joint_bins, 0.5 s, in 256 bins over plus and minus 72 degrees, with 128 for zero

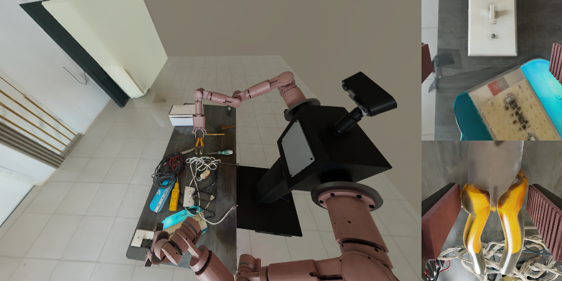R joints -32 82 114 -40 13 101 81, 548 -231 72, -3 35 -94, -99 -10 -1, 50. L joints -132 -74 109 -83 -19 87 -32, 654 420 126, 50 0 -86, 0 -100 0, 80. Camera 390 376 865, 7 -60 -80, -99 -12 0

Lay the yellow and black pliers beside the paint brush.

139 127 105 144 129 146 46 97 128 128 128 128 128 128 128 255
